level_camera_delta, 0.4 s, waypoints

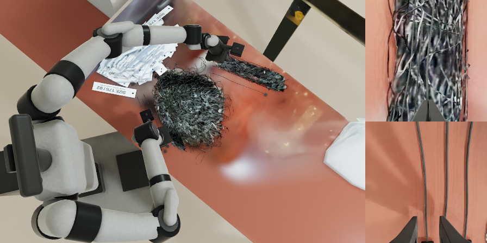R -89 1349 162, 0 100 -1, 93 0 37, 15. L 178 1333 482, 51 83 -20, -36 0 -93, 1. Camera 1368, 0 98 18, 100 0 0

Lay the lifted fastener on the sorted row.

R497511501501499500496 L500511499499500501499
